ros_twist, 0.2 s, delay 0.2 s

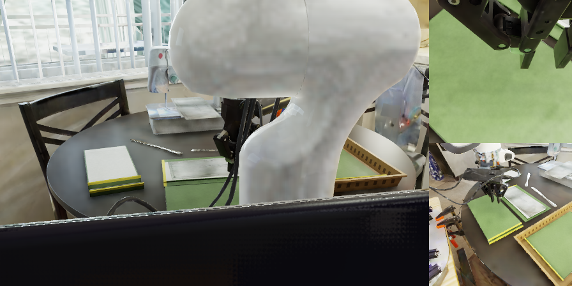R 399 -27 81, 3 0 -100, 65 -76 1, 27. Camera -407 143 433, 93 -14 -34, -15 -99 0

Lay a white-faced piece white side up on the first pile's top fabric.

twist: {linear: {x: 0.036, y: 0.102, z: 0.002}, angular: {x: -0.01, y: 0.00, z: 0.28}}
gripper: {position: 0.027}
